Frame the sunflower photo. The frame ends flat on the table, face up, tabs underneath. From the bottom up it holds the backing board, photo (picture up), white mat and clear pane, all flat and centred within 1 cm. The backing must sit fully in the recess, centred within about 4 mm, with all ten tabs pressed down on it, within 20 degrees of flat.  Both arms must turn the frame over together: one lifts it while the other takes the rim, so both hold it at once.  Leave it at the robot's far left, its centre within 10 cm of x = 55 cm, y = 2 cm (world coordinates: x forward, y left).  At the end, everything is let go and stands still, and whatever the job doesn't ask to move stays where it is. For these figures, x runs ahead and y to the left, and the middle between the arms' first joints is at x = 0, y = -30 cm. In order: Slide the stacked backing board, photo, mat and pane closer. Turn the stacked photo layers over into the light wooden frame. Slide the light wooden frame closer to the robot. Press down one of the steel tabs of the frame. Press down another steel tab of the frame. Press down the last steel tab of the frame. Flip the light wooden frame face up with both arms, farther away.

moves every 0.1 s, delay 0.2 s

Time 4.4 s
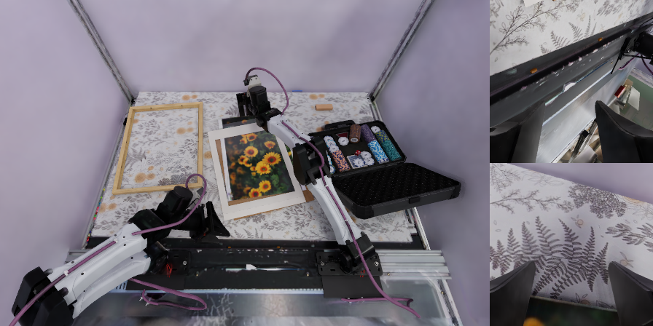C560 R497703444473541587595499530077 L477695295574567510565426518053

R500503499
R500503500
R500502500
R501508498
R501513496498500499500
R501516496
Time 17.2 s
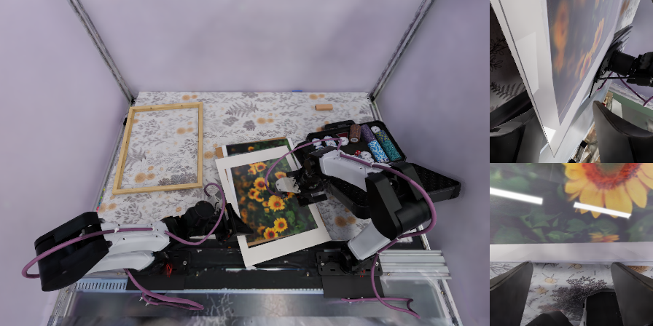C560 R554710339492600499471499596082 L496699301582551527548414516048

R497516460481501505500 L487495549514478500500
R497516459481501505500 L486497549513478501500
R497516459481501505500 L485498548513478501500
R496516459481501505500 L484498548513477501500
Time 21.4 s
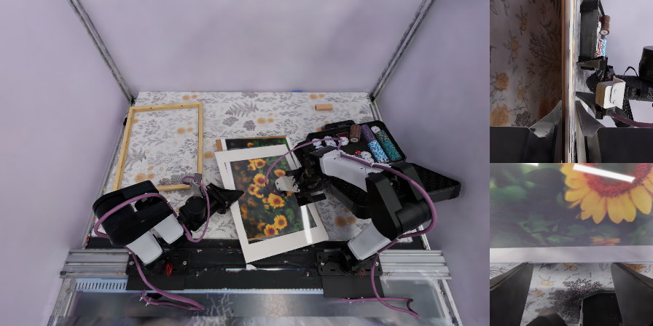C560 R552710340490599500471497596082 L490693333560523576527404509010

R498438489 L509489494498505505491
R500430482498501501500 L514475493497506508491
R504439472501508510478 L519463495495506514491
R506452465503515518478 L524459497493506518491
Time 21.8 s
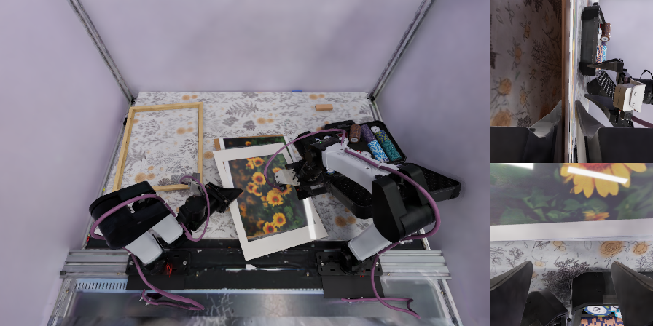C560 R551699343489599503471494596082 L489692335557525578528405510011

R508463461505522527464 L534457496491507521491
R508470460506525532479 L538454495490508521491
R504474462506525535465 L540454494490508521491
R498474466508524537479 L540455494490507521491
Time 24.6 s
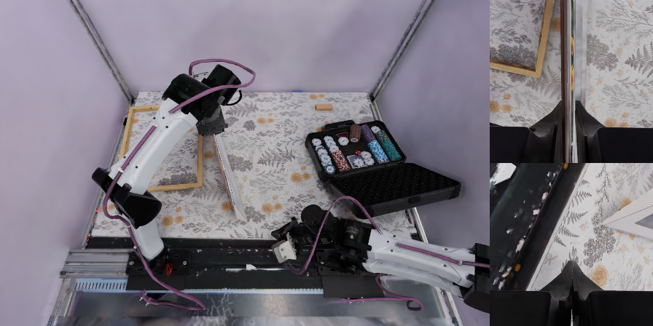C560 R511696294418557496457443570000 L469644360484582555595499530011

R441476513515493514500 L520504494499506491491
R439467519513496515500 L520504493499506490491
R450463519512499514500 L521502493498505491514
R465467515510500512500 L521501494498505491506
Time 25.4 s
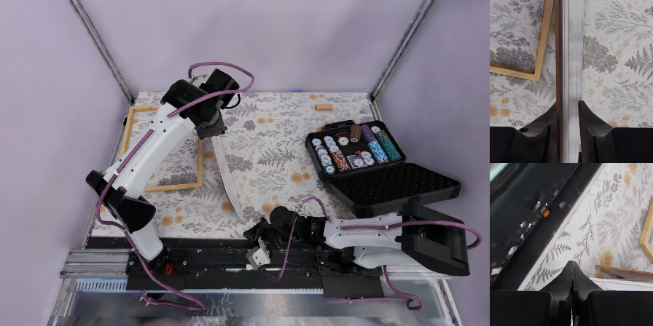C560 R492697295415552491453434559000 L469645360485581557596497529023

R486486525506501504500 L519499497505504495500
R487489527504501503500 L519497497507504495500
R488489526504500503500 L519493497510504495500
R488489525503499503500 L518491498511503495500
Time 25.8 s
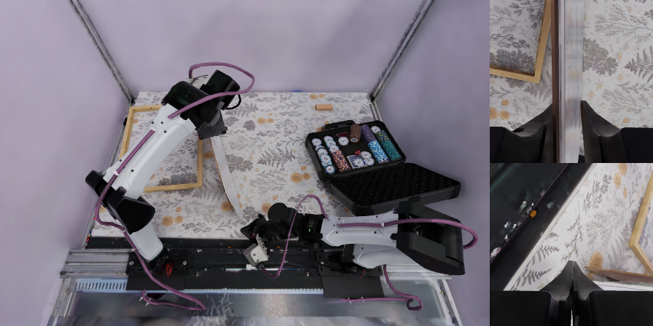C560 R490696299414551492454431557000 L469646361484580558596498529023

R489490524503499503500 L517491499511503495500
R489491525503499503500 L518491500511503495500
R490492524503499502500 L518493500508503494500
R490492525503499502500 L518495499506504494500
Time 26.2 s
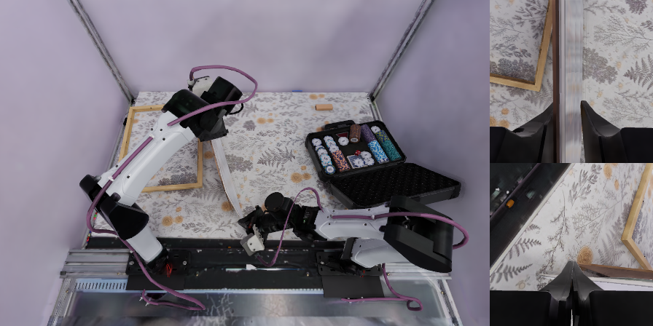C560 R488695306414550493455431557000 L469645361482573566596497529023

R491491522504499502500 L519496498504504493500
R492492519503499502500 L518498496502504493500
R494494515503499501500 L519498495501505493500
R494495515 L519498495501505493500
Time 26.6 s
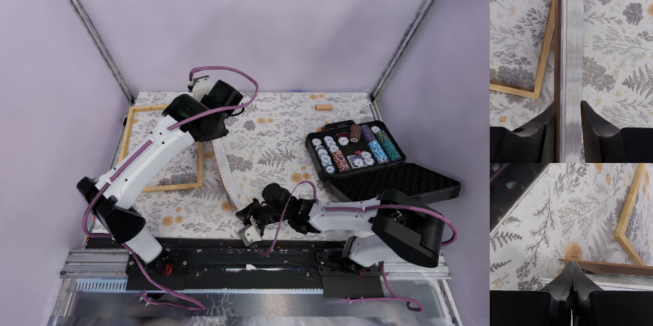C560 R486695311413549493456430556000 L469644362481570569595497530023

R495495516 L519498494500505493500
R495495516 L518498494500505493500
R497496513 L518497494500505493500
R498496509 L517498494500505494500
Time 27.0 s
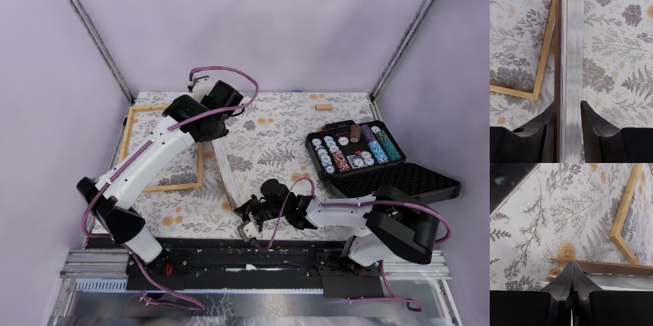C560 R484694314413548492456429556000 L470644362481569570595496530023

R499497507 L513499495499504495500
R499497507 L508501497498502496500
R499498507 L504502498
R499498507 L502502499
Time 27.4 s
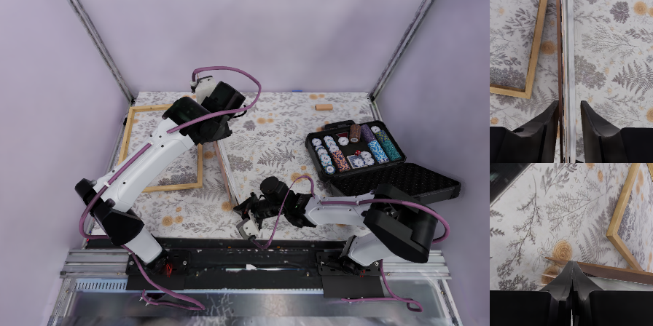C560 R484694315412548492457429555000 L473643361487569571596492526023

R499498506
R500499503
L498501501
L498501501
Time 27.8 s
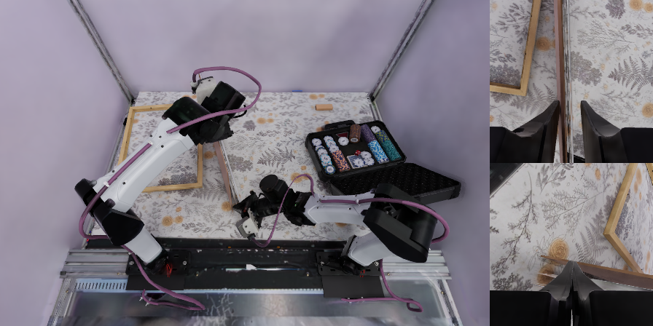C560 R484693316412548493456428555000 L474644360489570570596490525023

L498501501
L498501501
L498501501
hold
L499500501500500501477
L500500501500500501477
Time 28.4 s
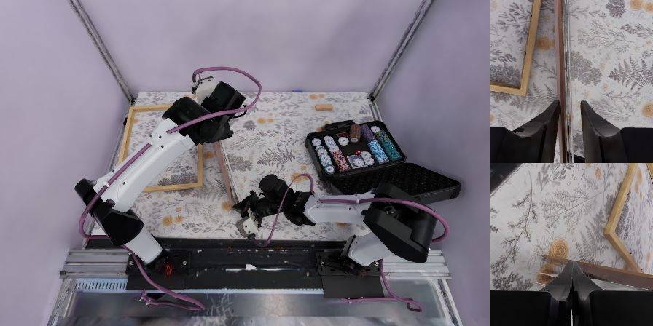C560 R484693316413548493456428554000 L474644360489570570596490526023

L500500501501500501487
L505500502501501498491
L504500502501501499491
L504500502501501499491
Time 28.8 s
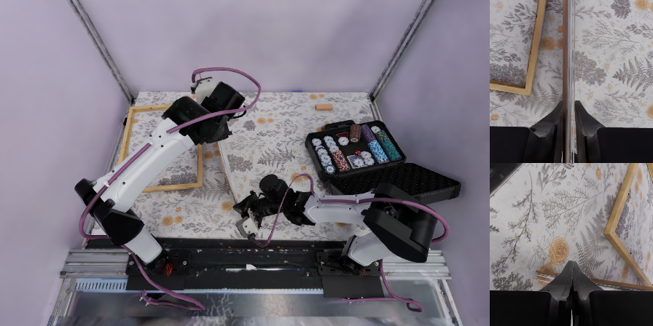C560 R484693316413548493456428554000 L473644360487570570596492526010

L503500502
L503500502
L502500502
L502500501
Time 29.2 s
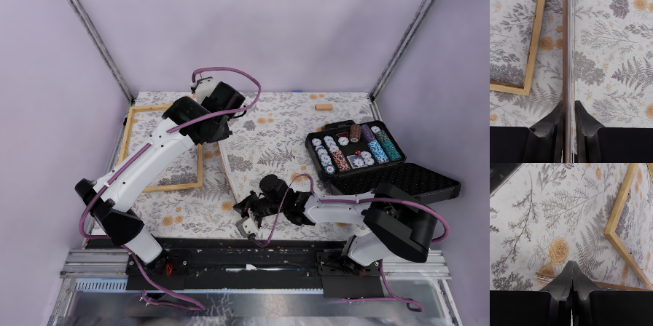C560 R484693316413548493456428554000 L473644360487570570596492526010

hold
hold
hold
hold
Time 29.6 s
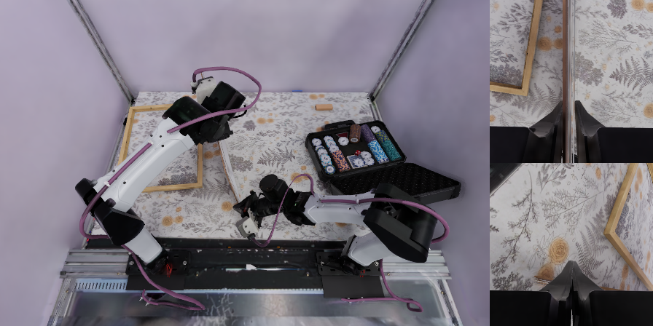C560 R484693316413548493456428554000 L474644360488570570596491526010

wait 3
R502500489
R505500478
R519488476 L498488500
R532477477 L498476501
R542468484 L498461501499499501491
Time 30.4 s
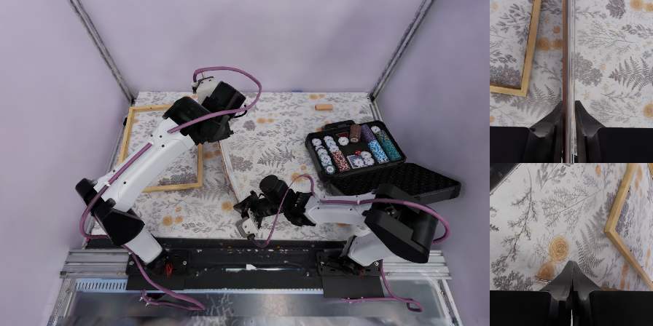C560 R484693315413549494457428554000 L474644361489570570596491525010

R546471485498500498500 L497448500500499501491
R543490485495499494500 L494452497
R534506482494497492500 L489466493500499502491
R525514482493495491500 L486482490498499504491
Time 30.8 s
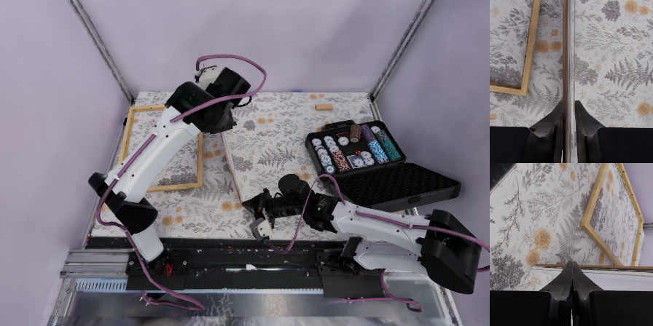C560 R495675313409541500465422552000 L477633363489570571596490525010

R519513485494495493500 L487489491498499505491
R515508487496496495500 L490489494499499503491
R512501488497496497500 L492486496
R510498489498496498500 L493482497
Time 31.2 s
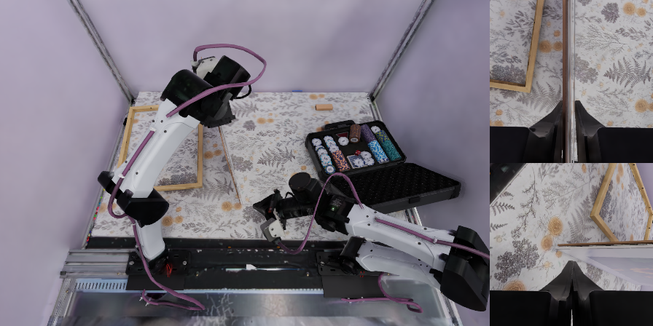C560 R501677311412547498460427555000 L476631362487572568597494525010

R509497491498496499500 L493482498503499500491
R507495492499496500500 L493484497503499500491
R504496492499496500500 L492487497
R502497492499496500500 L492489497
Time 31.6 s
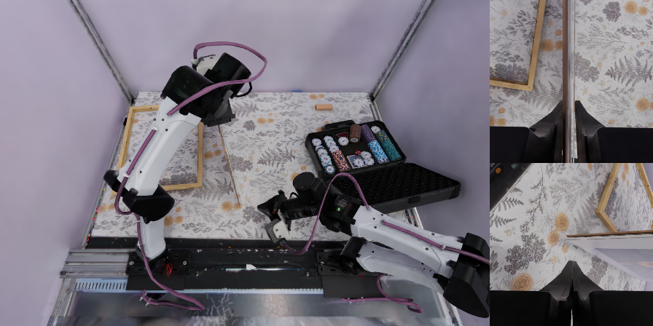C560 R504677310412548497459428556000 L476629362487572568597494525010

R501498493499496500500 L492489498
R500498494499496500500 L493488498503499500491
R500498494499496501500 L493488498503499500491
R499497494500496501500 L493489499503499500491
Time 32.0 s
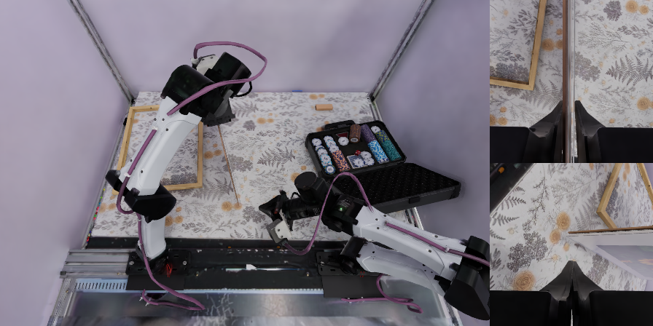C560 R505676310413549497458429556000 L476629361486573567597495525010

R500498495500497501500 L495492500
R500499496 L496496501
R500499497 L496497501
L497498502
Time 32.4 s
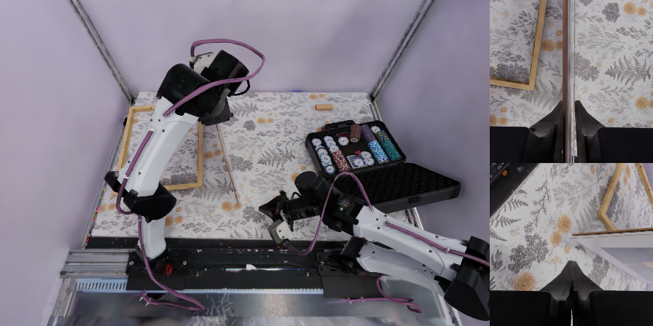C560 R505676309413548494457428555000 L475627360487572568597494525010

L498499502
hold
hold
hold
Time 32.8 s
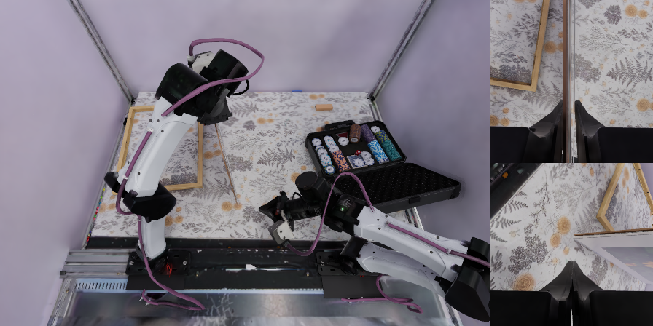C560 R505675308412548494457428555000 L474626361486571569597494525010

R501496513491504505514 L493498503500500501491
R503490526482508511509 L485496505500501502491
R504485538474512516515 L472495509499502503491
R501480540471512519505 L459495512499502504491
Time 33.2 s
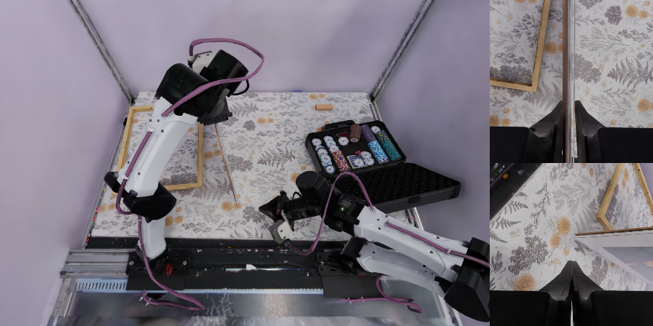C560 R505675310412546494459429557006 L474626361486571569597495525010

R497475536470510522513 L449495513499503505491
R496471535470510524509 L446494511499506505491
R497470537470511524514 L447492512500509505491
R498470538470511524509 L449494516500510505491
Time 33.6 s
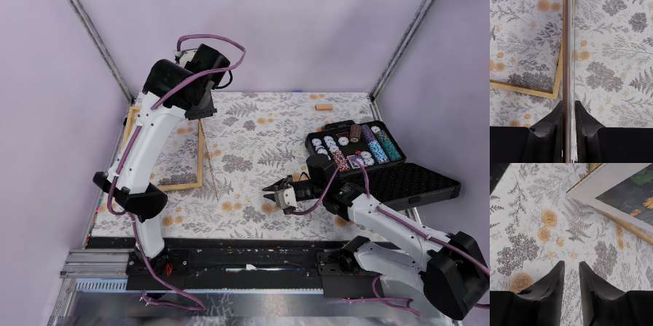C560 R508673323405532499480444580020 L460627365478571566596504527010

R500472538469511523514 L449497521498511506491
R501473539469512523509 L450500525497512507491
R503473539469512523514 L451503528496512507491
R504472540469513523509 L451505529496513507491
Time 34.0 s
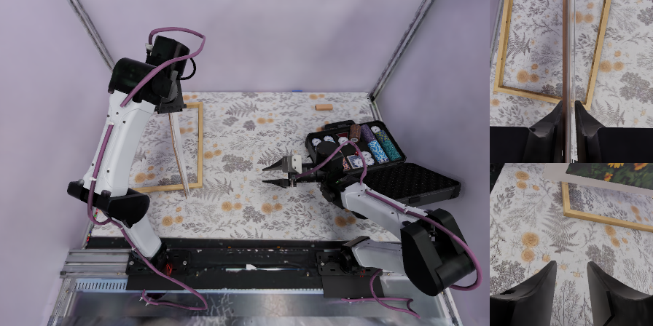C560 R507667336401512506502468595036 L440626369473571565596514526010

R505470542470514523514 L452509531495513507491
R505467545471515524509 L452513535495513507491
R506466547471517524514 L455516537495512507491
R507469549470518524509 L458515537497512506491
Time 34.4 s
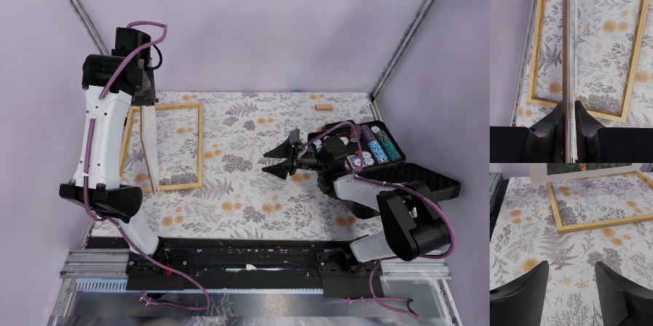C560 R508662348402496517517505598055 L417627375467572561594526521010

R509472550468519523514 L466510533499512504491
R510473552468520523509 L472506530501512503491
R511476553467520523514 L482502525503511501491
R512479554466521523509 L488500522505510500491
